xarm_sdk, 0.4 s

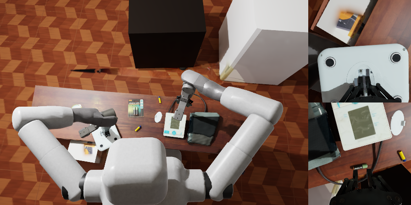R 387 -185 124, -8 2 -100, 34 94 0, 18. L 253 257 40, -13 27 -95, 90 43 0, 6. Camera 48 -38 1214, 31 1 -95, -1 -100 -1
right.set_servo_cartesian([386.9, -184.9, 124.5, -179.8, -4.6, 160.1])
right.set_gripper_position(217)
left.set_servo_cartesian([253.2, 256.7, 40.3, -179.9, -17.5, 115.5])
left.set_gripper_position(65)

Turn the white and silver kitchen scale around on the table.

right.set_servo_cartesian([386.7, -184.9, 124.3, -179.8, -4.6, 160.1])
right.set_gripper_position(218)
left.set_servo_cartesian([245.9, 257.2, 38.2, -179.9, -17.8, 108.9])
left.set_gripper_position(200)
